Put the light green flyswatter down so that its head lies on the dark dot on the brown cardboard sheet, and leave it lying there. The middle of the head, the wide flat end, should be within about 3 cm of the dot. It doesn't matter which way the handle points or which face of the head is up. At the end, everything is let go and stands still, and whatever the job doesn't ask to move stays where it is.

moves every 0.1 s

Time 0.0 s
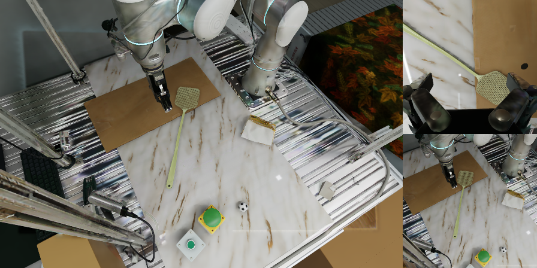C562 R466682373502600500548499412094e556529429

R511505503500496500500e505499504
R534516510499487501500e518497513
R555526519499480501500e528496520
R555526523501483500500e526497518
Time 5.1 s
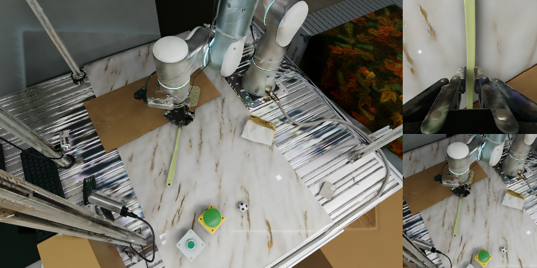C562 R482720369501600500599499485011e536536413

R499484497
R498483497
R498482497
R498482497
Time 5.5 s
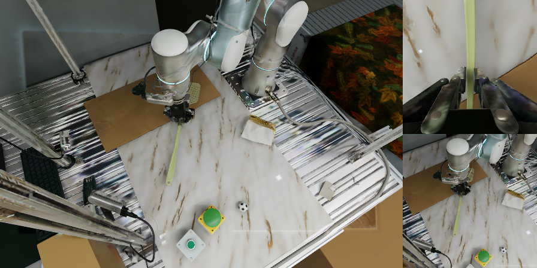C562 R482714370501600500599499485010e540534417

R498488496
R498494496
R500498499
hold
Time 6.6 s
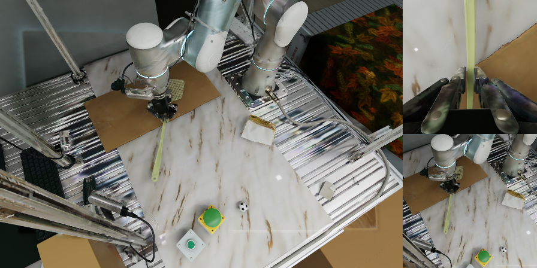C562 R461714375501600499599499489010e534537416

R454507523501505501490e478511496
R486503507
R498501500
hold
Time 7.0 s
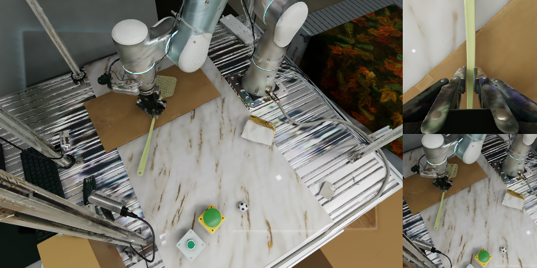C562 R454715379501600500599499486010e529539416

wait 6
R500506500
R500512500
R501510501
R502509502
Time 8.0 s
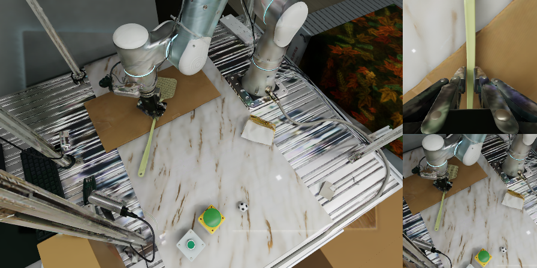C562 R454718379501600500599499486010e526541414

R500508500
R501508501
R501506501
R501503501500500500540
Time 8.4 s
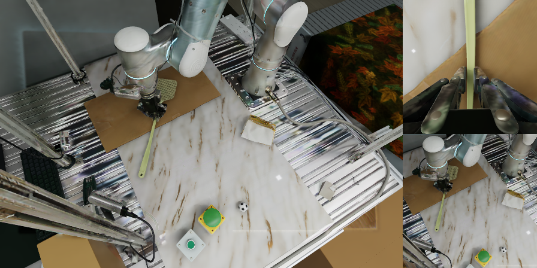C562 R454720379501600500599499485011e525542413

R500500501500500500540
R500495501500500500540
R500491501500500500540
R498485499499500501540
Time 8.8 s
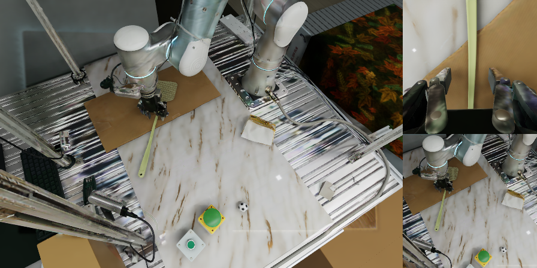C562 R454719379501600500599499485052e526541414

R498483498499500501540
R498482498500500500528
R499483498500499500514
R496481497
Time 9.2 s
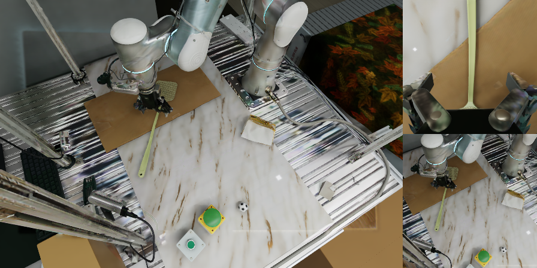C562 R455713379502600501599499486094e530538417

R498483498
R498483498
R498483498
R497482498
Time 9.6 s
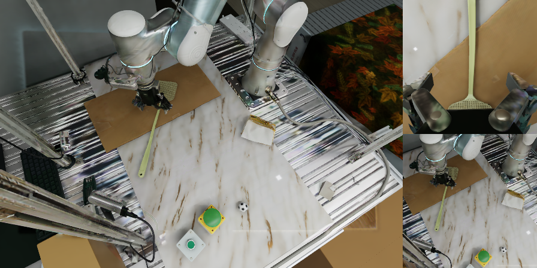C562 R455707380502600501599499486094e534536419

R497482498
R498482498
R498482498
R498484498
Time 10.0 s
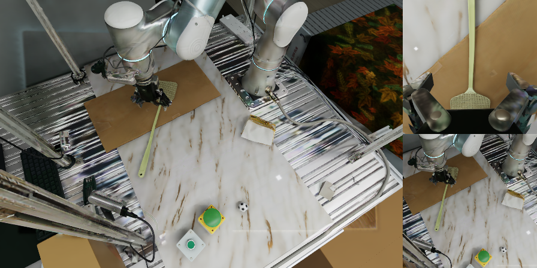C562 R454701380501600501599499486094e538534421

R498489497
R498495498
R499498499
hold
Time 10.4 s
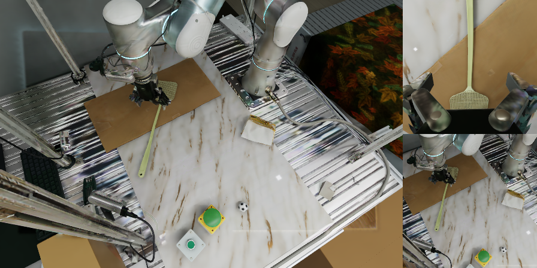C562 R454699379501600500599499486094e539534422

hold
hold
hold
hold
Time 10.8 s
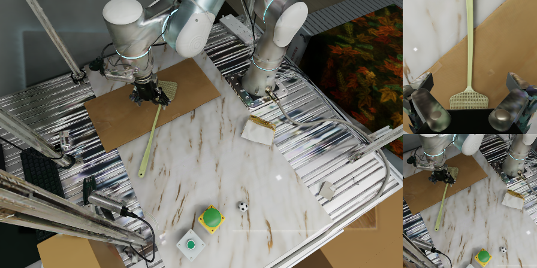C562 R454699379501600500599499486094e539534422

hold
hold
hold
hold
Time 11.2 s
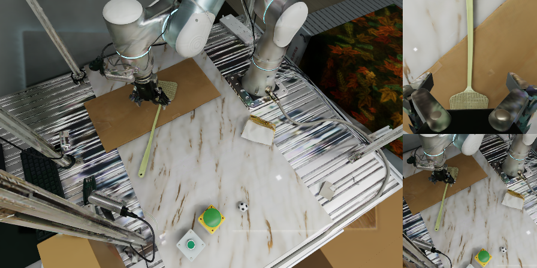C562 R454699379501600500599499486094e539534422

hold
hold
hold
hold
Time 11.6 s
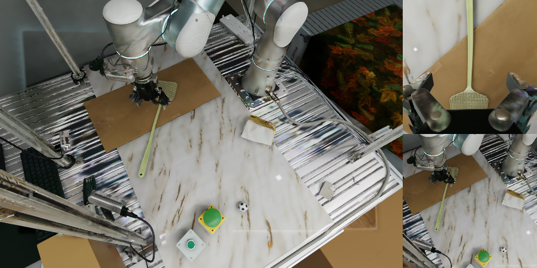C562 R454699379501600500599499486094e539534422

done
